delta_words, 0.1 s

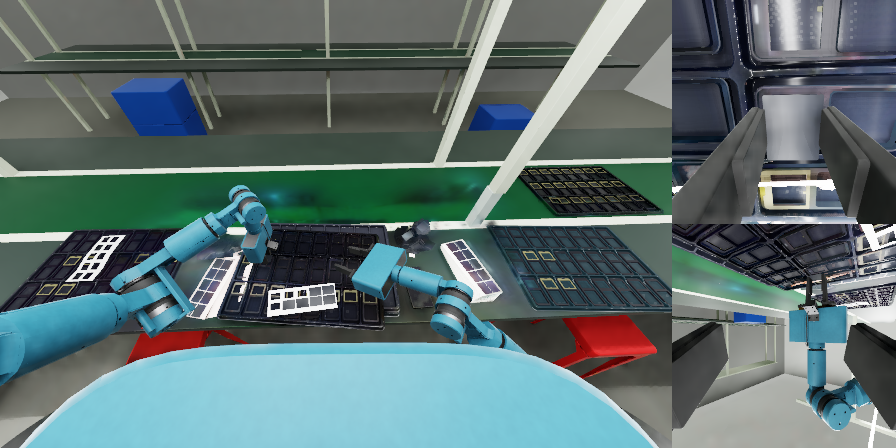R 31 567 367, -76 38 52, -57 0 -82, 67. L -255 705 466, 0 100 1, -7 1 -100, 30. Base. Head 0 48. Camera 770, 0 75 66, 100 0 0

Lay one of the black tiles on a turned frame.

R right 0 open 1 L left 1 down 2 close 3 B500500500 E500499
